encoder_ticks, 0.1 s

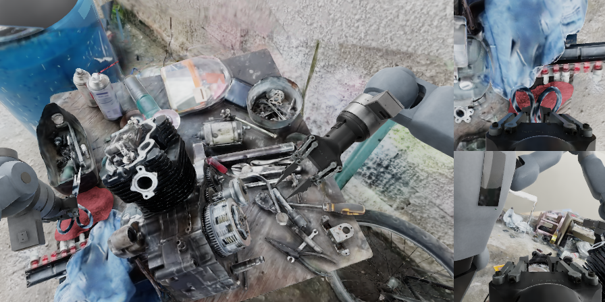R joints -142 -29 105 94 77 29 -82, 333 -79 332, -46 86 -24, 79 51 33, 30. L joints 85 51 -26 -107 26 -36 16, 437 389 153, 18 2 -98, -10 100 0, 17. Camera 124 76 901, 48 -10 -87, -20 -98 0
431,1723,3238,3120,2921,2380,1110,30,3015,2624,1751,831,2339,1642,2226,17

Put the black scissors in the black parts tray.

431,1723,3238,3120,2921,2380,1110,30,3104,2649,1692,965,2307,1631,2215,1
